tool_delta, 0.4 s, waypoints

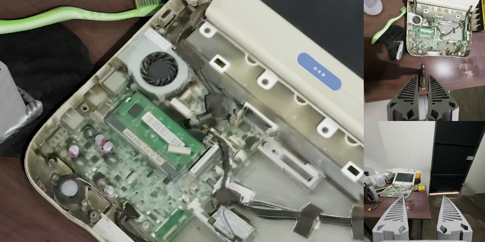R 43 591 -141, 57 34 75, 80 -3 -60, 119. L -143 746 189, 15 99 -2, 75 -13 -65, 31. Camera 804, 0 93 38, 100 1 0

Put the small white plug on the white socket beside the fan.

L647517529519530476499
